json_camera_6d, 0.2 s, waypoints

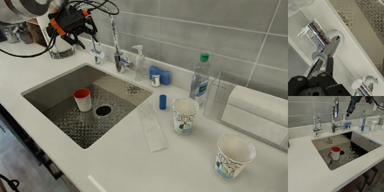R -230 -224 727, 32 43 85, -89 44 11, 60. Camera 498, -5 -79 -62
{"arm": {"position": [-0.230, -0.224, 0.727], "rotation": [0.322, 0.790, -0.522, -0.892, 0.438, 0.113], "gripper": 0.060}}

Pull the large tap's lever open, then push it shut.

{"arm": {"position": [-0.184, -0.224, 0.764], "rotation": [0.541, 0.671, -0.508, -0.783, 0.622, -0.012], "gripper": 0.060}}
